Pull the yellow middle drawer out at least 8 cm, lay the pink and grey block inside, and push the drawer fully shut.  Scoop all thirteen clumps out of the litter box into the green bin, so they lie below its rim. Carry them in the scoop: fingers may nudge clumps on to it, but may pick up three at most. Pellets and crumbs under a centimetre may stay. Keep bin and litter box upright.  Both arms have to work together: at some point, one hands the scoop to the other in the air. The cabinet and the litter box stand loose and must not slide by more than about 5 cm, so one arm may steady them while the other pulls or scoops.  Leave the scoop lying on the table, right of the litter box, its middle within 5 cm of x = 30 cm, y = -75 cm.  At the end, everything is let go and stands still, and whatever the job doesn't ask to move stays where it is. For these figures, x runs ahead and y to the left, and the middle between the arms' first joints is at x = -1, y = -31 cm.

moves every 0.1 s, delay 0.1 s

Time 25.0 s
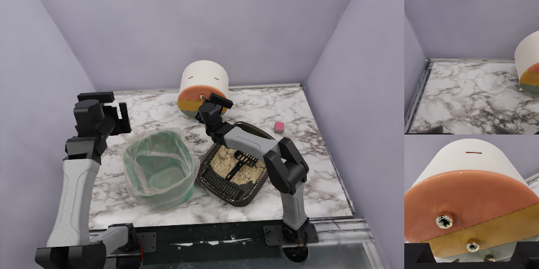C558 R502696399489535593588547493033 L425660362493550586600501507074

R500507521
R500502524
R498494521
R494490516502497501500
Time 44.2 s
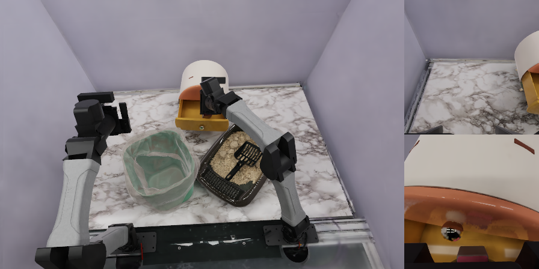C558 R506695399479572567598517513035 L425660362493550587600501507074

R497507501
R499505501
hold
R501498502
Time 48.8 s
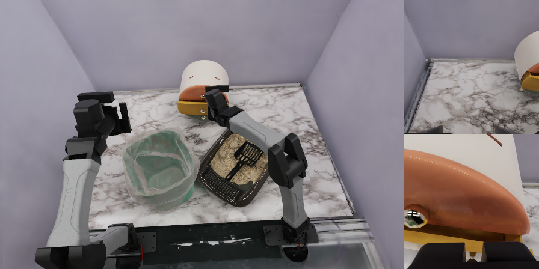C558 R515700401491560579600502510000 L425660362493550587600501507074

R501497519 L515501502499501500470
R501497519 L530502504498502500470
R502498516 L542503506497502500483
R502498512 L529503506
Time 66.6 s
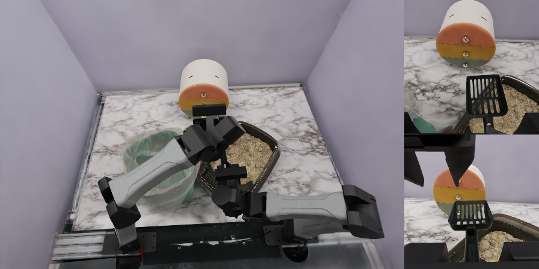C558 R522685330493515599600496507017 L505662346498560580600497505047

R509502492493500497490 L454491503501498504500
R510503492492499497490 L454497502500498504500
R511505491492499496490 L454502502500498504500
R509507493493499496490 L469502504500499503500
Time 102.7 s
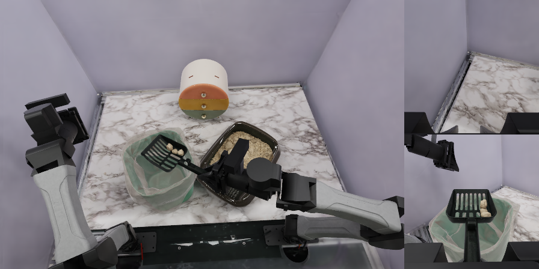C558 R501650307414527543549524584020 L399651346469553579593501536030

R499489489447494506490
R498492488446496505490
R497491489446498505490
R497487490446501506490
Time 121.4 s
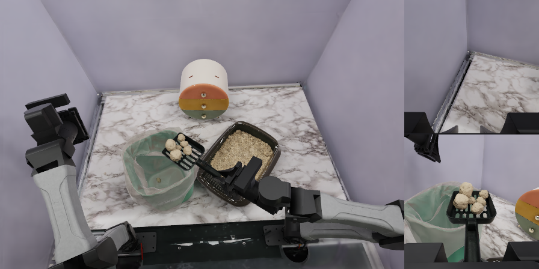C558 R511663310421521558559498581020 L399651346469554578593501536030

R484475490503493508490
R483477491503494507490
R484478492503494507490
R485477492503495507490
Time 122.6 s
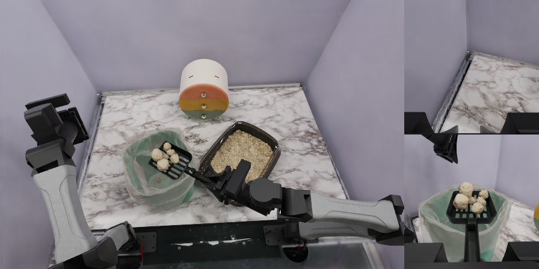C558 R504663305416521550551499586020 L399651346469554578593501536030

R495479497503498506490
R495480498502499506490
R496483499502499505490
R498490500501500503490
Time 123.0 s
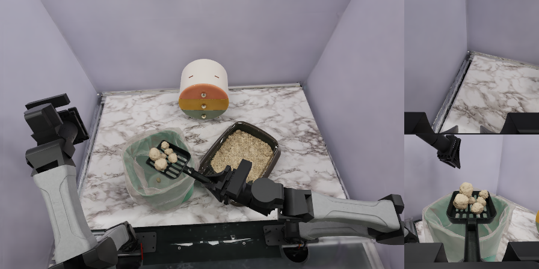C558 R503660304414517549549500587020 L399651346469554578593501536030

R500498500
R500503500
R501504500
R501503500
R501503500
R501503500
R501503500
R501503500
R501503500
R501503500
R499495499485499501490
R498486497471497503490
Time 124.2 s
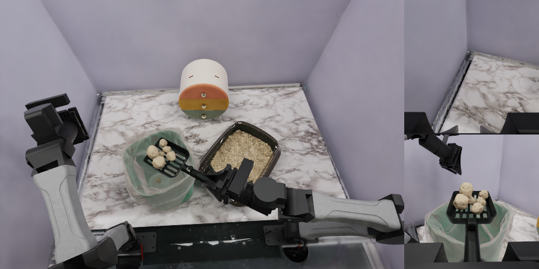C558 R502658304414515548549501587020 L399651346469554578593501536030

R496477498458496505490
R497475497452496507490
R496483493448495507490
R496492488445494505490
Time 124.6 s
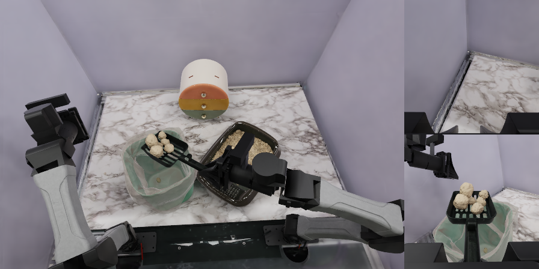C558 R501647308413524542548533581020 L399651346469554578593501536030

R495497488444495504490
R495495489443497504490
R495491491444500506490
R495487493444503507490
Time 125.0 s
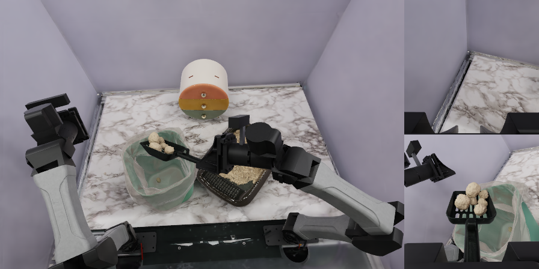C558 R499644311411537527546570554020 L399651346469554578593501536030

R495485496445506507490
R494484500445508506490
R494485504446510506490
R495486507446512505490
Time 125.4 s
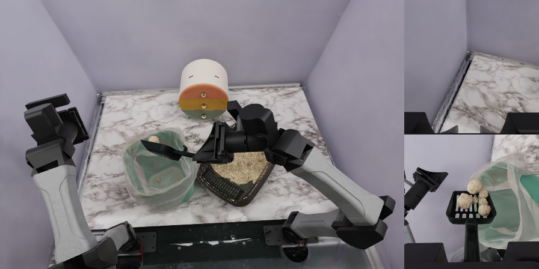C558 R497640312411542514544589510020 L399651346469554578593501536030

R496489510445513505490
R496491514445513504490
R497494517444514504490
R497497519444514504490
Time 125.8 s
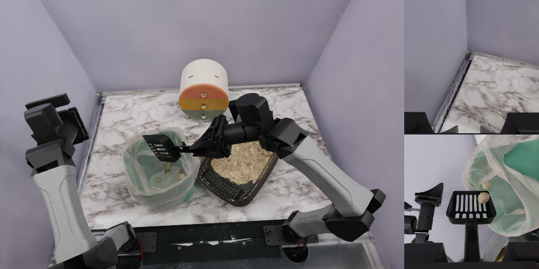C558 R495637317410543505538584461020 L399651346469554578593501536030

R499499512458510503490
R500500505473505501490
R508493493499501498490
R517487486519498494490
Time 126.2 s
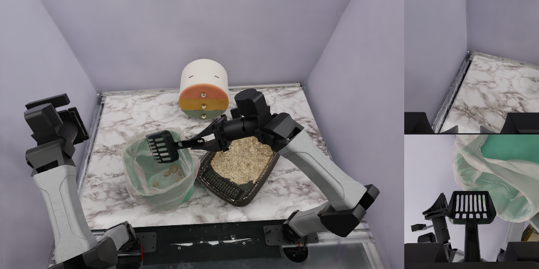C558 R494636320409542500531566431020 L399651346469554578593501536030

R525483482534497491490
R531482479542497489490
R535491478545497485490
R537501482545499481490
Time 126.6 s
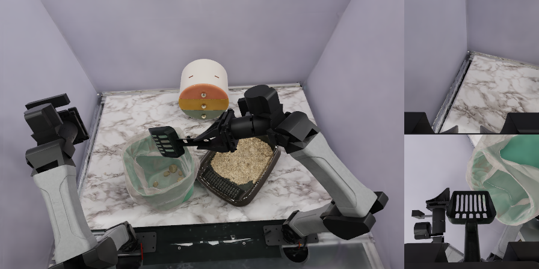C558 R500628316411544511535583456020 L399651346469554578593501536030

R539514489543501475490
R540524495541503470490
R542532500538505467490
R544536503536507465490
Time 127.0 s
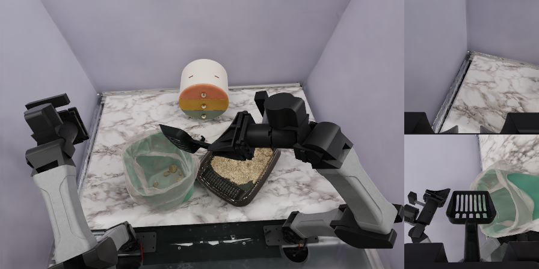C558 R509627310418548530549587496020 L399651346469554578593501536030

R546539508530509465490
R546542513525511466490
R544548520517514466490
R540551522510515465490
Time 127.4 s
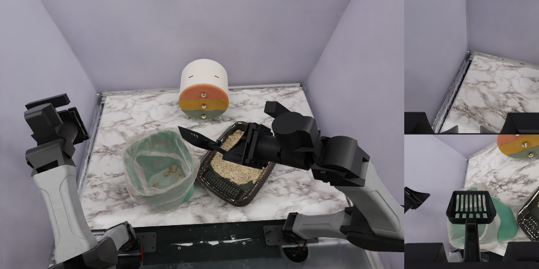C558 R519633309433555549570569519020 L399651346469554578593501536030

R535551524502516467490
R532552525497517468490
R530554525494518469490
R531555524492518470490
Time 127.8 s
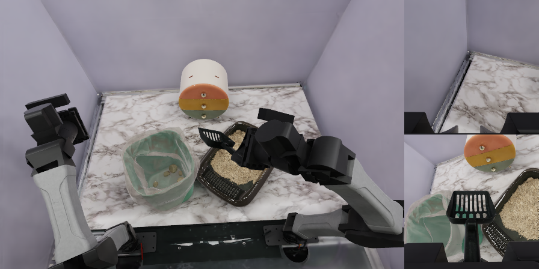C558 R526644315457568559588546512020 L399651346469554578593501536030

R532555525491519471490
R532555525491519472490
R530557526491519472490
R529558526491519472490
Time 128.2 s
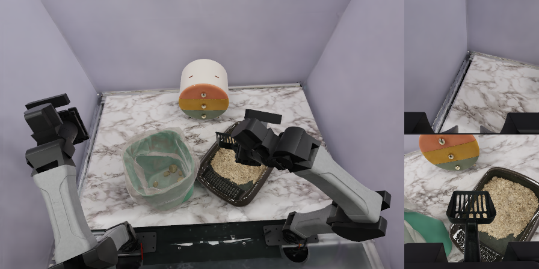C558 R532659323486580559598521494020 L399651346469554578593501536030

R523541518494514480490
R518523510497509487490
R514508502500505494490
R513503500501504496490
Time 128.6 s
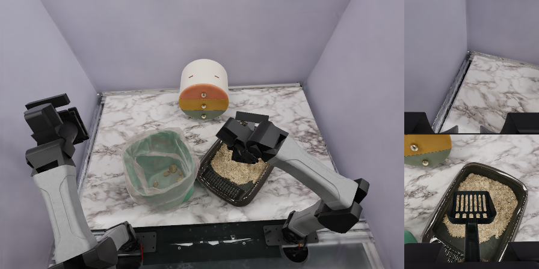C558 R535670329507584554598503482020 L399651346469554578593501536030

R512503500500504496490
R511503499500503496490
R510503499500503497490
R508502499
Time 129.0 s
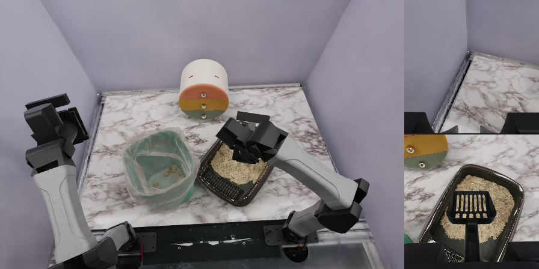C558 R537671329510583555598501480020 L399651346469554578593501536030

R505501499
R502499500
hold
hold
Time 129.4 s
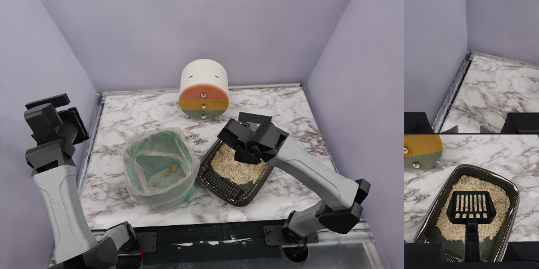C558 R539671329512583554598500479020 L399651346469554578593501536030

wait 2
R500507508494500502490
R500514517489502503490
R499521524485502504490
R492525526482500505490
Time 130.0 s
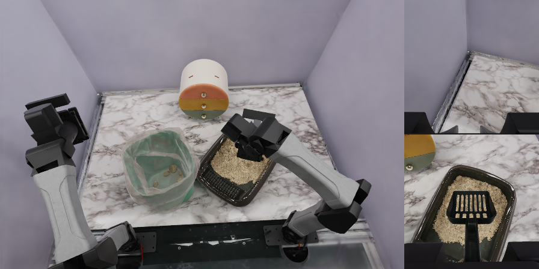C558 R542673332515585550596499473020 L399651346469554578593501536030

R485525527483498508490
R484522526484497510490
R481519522488496509490
R477517518492495508490
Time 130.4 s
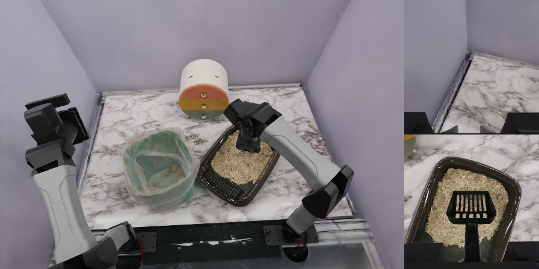C558 R543682341516593533595495468020 L399651346469554578593501536030

R478511512495495507490
R478509510497495506490
R479508510498496505490
R479509511499496504490
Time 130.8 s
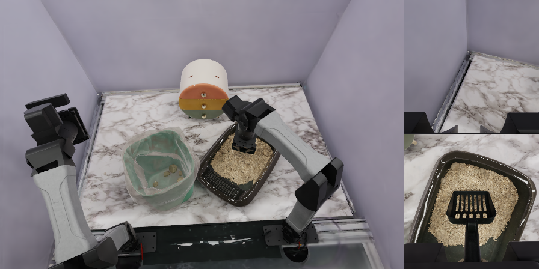C558 R540686344513595527595496470020 L399651346469554578593501536030

R482508510499497504490
R483507509499497504490
R484506508500497504490
R483507509499497504490
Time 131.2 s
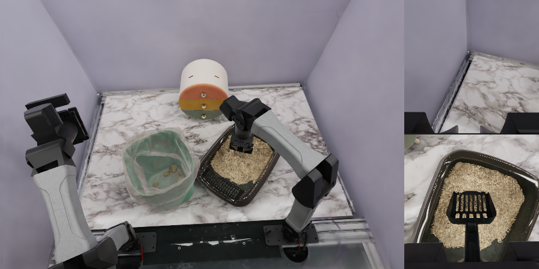C558 R538688346512596527595497470020 L399651346469554578593501536030

R483508509499497504490
R483509509498497503490
R484507508499497503490
R486504506500497503490
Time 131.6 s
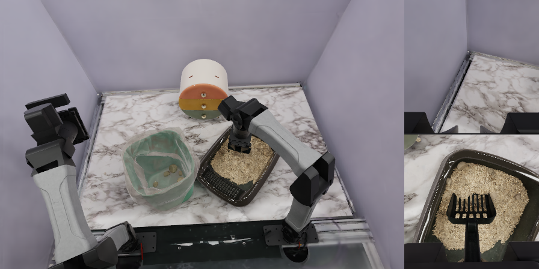C558 R537690347512596526595497470020 L399651346469554578593501536030

R487502505500497504490
R488501504500497503490
R488501503500497503490
R488501503499497503490
